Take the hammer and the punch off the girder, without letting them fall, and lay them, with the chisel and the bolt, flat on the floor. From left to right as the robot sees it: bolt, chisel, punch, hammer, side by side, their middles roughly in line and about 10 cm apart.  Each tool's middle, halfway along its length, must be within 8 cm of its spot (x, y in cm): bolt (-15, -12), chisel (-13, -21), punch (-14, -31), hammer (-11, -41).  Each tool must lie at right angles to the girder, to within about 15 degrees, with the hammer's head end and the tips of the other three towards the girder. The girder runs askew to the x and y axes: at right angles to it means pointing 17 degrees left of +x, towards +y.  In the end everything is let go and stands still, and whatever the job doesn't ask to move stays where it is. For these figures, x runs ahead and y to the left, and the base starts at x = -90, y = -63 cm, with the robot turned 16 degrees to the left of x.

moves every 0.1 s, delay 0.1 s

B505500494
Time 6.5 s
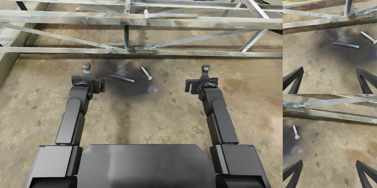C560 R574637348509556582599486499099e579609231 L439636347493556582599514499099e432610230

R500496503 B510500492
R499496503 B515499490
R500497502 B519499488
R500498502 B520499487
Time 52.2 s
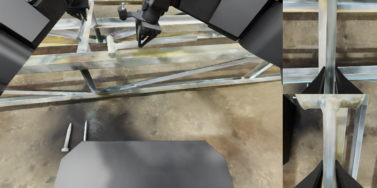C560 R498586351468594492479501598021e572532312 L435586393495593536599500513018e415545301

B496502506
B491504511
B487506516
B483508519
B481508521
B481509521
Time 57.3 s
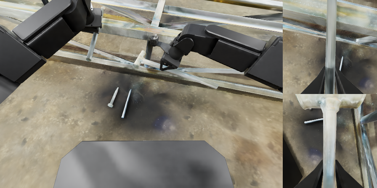C560 R526611342470594513543501590021e604552293 L454587370501588548600499498018e405556291

R518539484500522500490 L527513456505509501490e491509488
R513538487501522500490 L528515458504509501490e493507491
R507538491501522501490 L525522458502508501490
R504540493500522500490 L525528461502507500490
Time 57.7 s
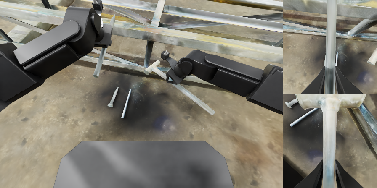C560 R536630338479595524576500565021e607565283 L466591354507583555599500487018e402562286

R494542497500522500490e478541487 L522538464499506500490
R487544500501522501490e469544489 L521543467498506501490
R484546501500524502490 L517547475497504502490e508522491
R488546501499523499490 L518549479496504501490
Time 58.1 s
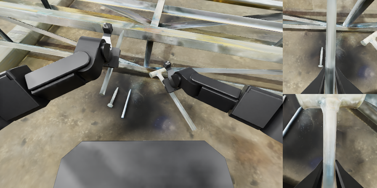C560 R534647338488594531594501534021e598579279 L472605342510583555598501482018e404570281

R491547504500524499490 L515554485494503501490
R491548504500524499490 L509559488492501501490
R491554501499523499490 L505562490491499502490
R491559499499522499490 L504561492492499503490
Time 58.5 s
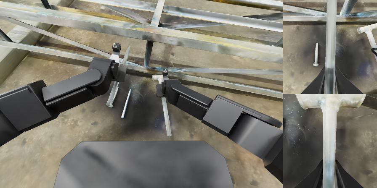C560 R532662341498594535600501503021e583589276 L476620339511585551598500479018e407576278

R494556496498517498490 L505560492492500502490
R497552495497512498490 L505560491491500502490
R502540496498506497490 L503558491491499502490e520523489
R504530497498503497490 L503554492492499502490e520522490
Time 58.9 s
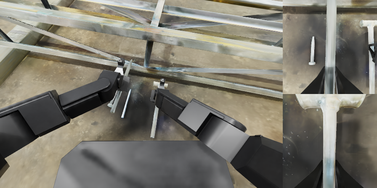C560 R530684339506594533598501479021e565596275 L477642338509590542598500478018e413583275

R502518502 L503545494495498501490
R500510506 L501540494495499502490
R497505510 L501529497496499501490
R495504510 L502524496496499501490
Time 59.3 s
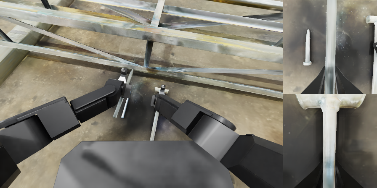C560 R531692338508595531597500477021e559596277 L478655337507592538598501479018e418588274

R495501507501498498535 L504516494497499500490
R497501502500498498535 L504511493
R499502499500498498530 L504508493
R501506493499498498510 L505507494
